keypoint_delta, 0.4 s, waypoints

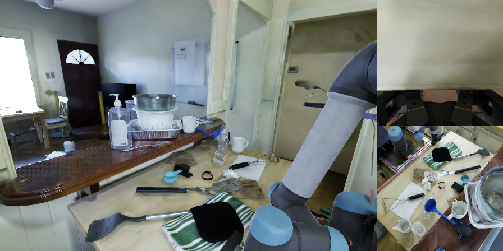R 151 586 340, -11 99 9, 66 0 75, 48. Camera 525, 0 28 96, 100 -2 0

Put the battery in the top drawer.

R500504501491500488511500511
